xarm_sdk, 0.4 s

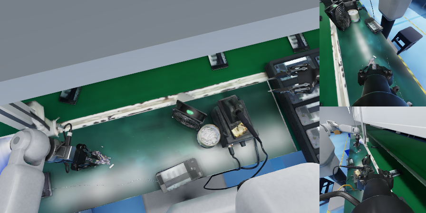R 361 -298 243, 24 77 -59, 95 -30 0, 40. L 296 335 24, -19 -42 -89, -91 41 0, 14. Camera 135 136 1042, 29 -8 -95, -26 -97 0
right.set_servo_cartesian([360.8, -297.8, 242.6, 179.9, -54.0, 72.6])
right.set_gripper_position(388)
left.set_servo_cartesian([296.3, 334.7, 23.6, -179.9, -27.7, -114.2])
left.set_gripper_position(140)

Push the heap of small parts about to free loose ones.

right.set_servo_cartesian([360.8, -297.8, 242.6, 179.7, -54.0, 72.7])
right.set_gripper_position(389)
left.set_servo_cartesian([290.5, 325.0, 9.4, -179.9, -28.3, -114.1])
left.set_gripper_position(125)
